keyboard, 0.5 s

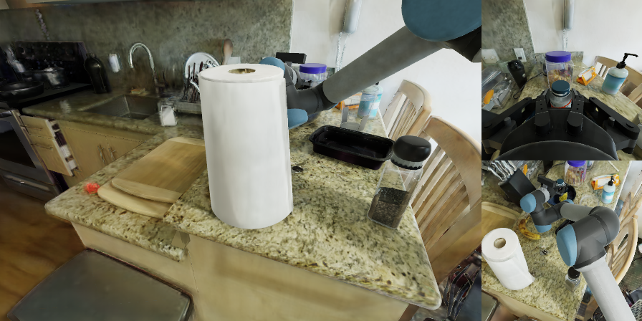R 209 220 878, 48 34 81, 86 0 -51, 46. Camera 355, -1 52 85, 100 3 0

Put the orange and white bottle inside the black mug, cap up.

> a1 x40
